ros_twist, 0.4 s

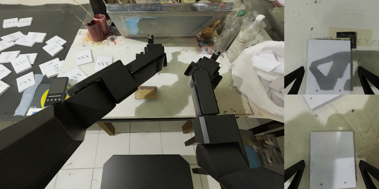R 593 -259 32, 36 -30 -88, -63 -78 1, 98. L 693 -18 33, 47 2 -88, 6 -100 0, 99. Base. Camera 219 26 526, 50 0 -86, -1 -100 0

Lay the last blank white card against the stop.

right_twist: {linear: {x: 0.012, y: 0.002, z: -0.022}, angular: {x: 0.03, y: -0.02, z: 0.05}}
right_gripper: {position: 0.100}
left_twist: {linear: {x: 0.006, y: 0.010, z: -0.020}, angular: {x: 0.00, y: -0.01, z: -0.07}}
left_gripper: {position: 0.100}
cmd_vel: {linear: {x: 0.000, y: 0.000}, angular: {z: 0.000}}
